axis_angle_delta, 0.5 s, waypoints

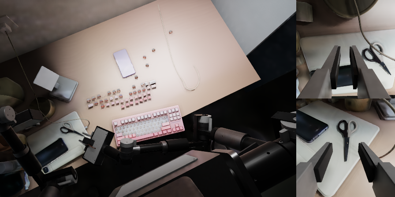R 334 253 91, 61 57 -55, 68 -73 0, 31. L 477 419 134, 4 -1 -100, 1 -100 1, 10. Camera 178 -16 1042, 20 -10 -97, -42 -91 0

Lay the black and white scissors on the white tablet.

right position: -2.1 -1.9 0.7; rotation: -0.94 -0.04 -0.35 0.6; gripper: 3.0
left position: 0.0 0.0 0.0; gripper: 1.0
